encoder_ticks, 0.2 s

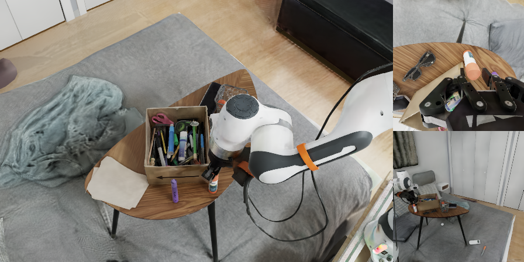R joints 19 5 13 -121 -6 134 31, 514 301 98, 17 3 -98, -11 99 1, 42. Camera 176 764 1054, 40 -46 -79, -75 -66 0
2261,2109,2194,672,1976,3567,2396,42

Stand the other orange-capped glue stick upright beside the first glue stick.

2261,2109,2194,674,1975,3559,2396,42
